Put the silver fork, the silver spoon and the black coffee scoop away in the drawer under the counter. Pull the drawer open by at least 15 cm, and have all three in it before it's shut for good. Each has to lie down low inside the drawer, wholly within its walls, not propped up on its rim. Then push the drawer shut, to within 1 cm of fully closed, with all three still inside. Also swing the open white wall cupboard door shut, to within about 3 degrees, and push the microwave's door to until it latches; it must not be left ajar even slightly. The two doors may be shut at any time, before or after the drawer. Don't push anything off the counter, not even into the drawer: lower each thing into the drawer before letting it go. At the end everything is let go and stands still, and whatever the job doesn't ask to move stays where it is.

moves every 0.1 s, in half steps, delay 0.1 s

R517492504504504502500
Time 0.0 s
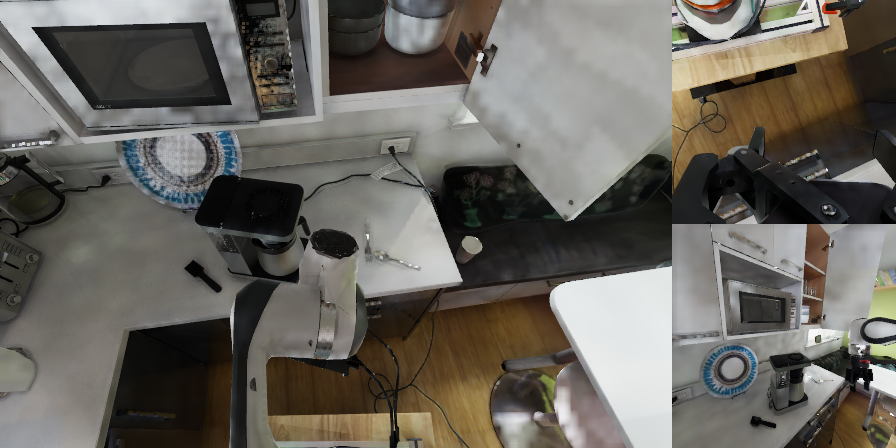C557 R478680288481595477405487527087e494613184

R533484508507508503500
R573462516514518508490
R598448522521526511490
R619438525525530513484
R618440523525528513492
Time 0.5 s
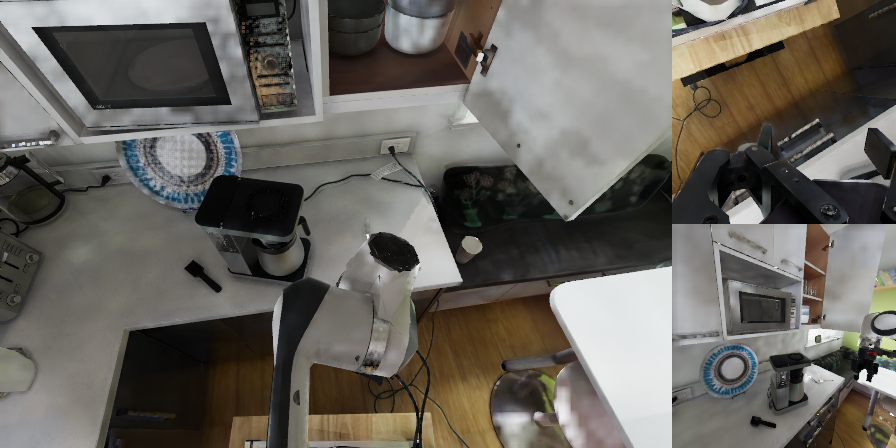C557 R495671292472596493411477540076e492615181

R618440528523528511486
R621438528523530511492
R621436528523530511486
R618438530525530513492
R619438529526530515486
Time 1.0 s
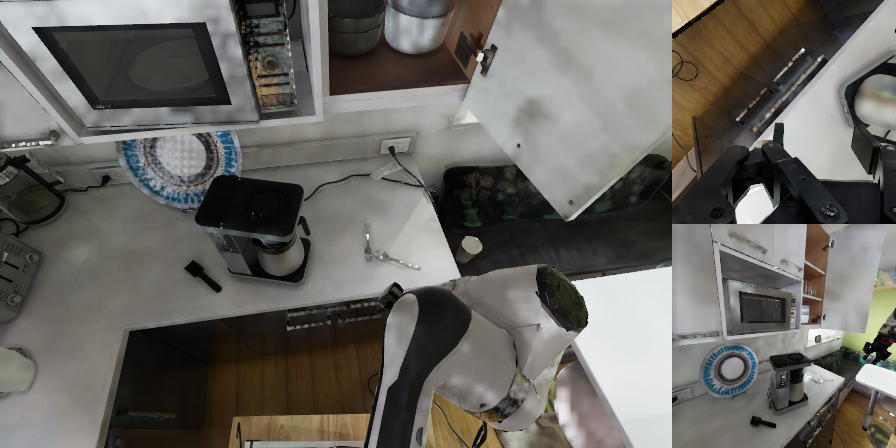C557 R527655299464590524429457556056e492615181

R621438531525530513492
R621436531525530513486
R619436532525528513492
R621436528525530513486
R622436530525530513492
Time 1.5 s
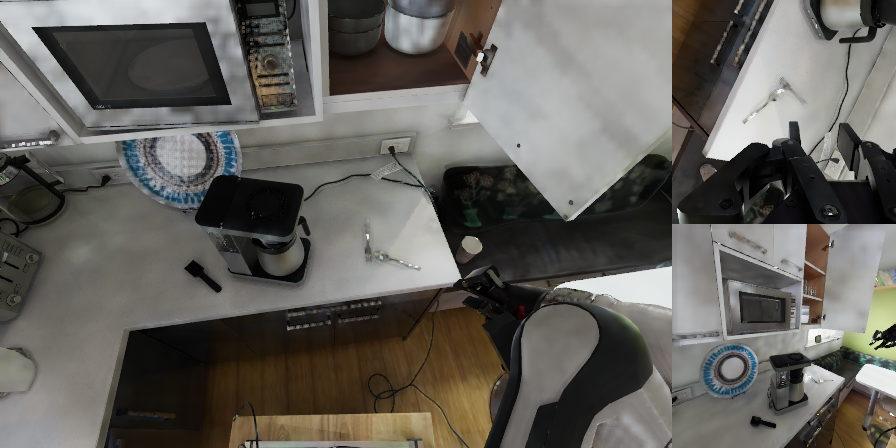C557 R559638306466577554453436561035e498611189

R619434532526530512486
R622436533526530512492
R622436530525530513486
R622436530525530513492
R623434535525528513485
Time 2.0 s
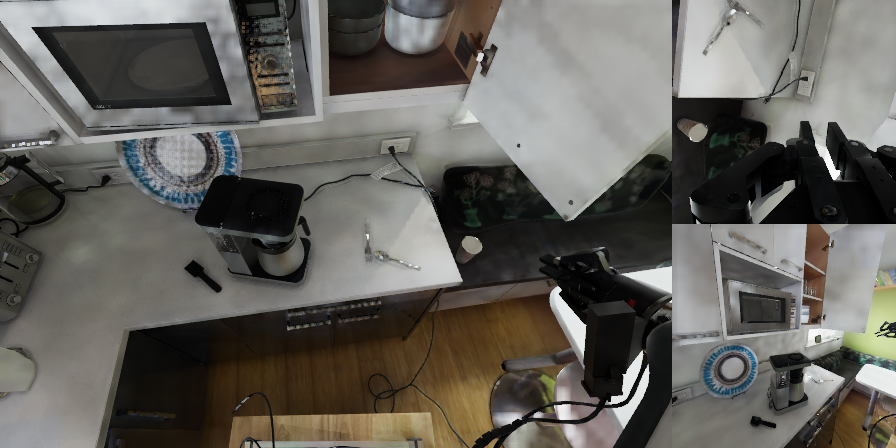C557 R591621314478557579478418553015e506608200

R621434536526526512491
R604452539522512512490
R563466534515500505500
R536468524512496500500
R534466517511498503500
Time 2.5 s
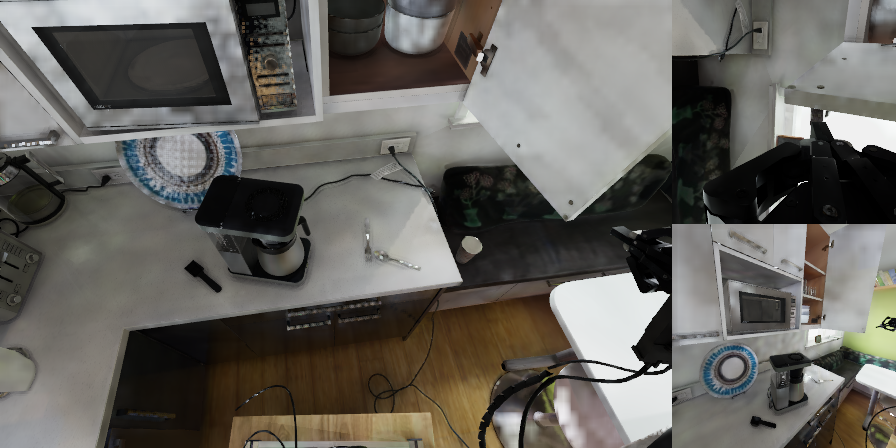C557 R615608322485540590493408539000e517606218

R536486516509496504500e565522469
R535482537512488504500e607544445
R538490547510488505500e615552462
R540480560513480506500e634572499
R527482544508486502500
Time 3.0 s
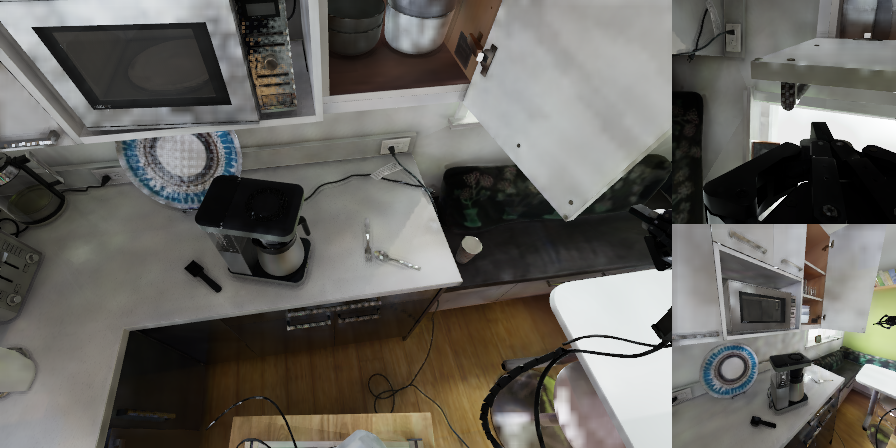C557 R623603331476530593493404529000e533613217

R499488555504492502500
R470490566500496500500
R448490568
R451502549
R450504503
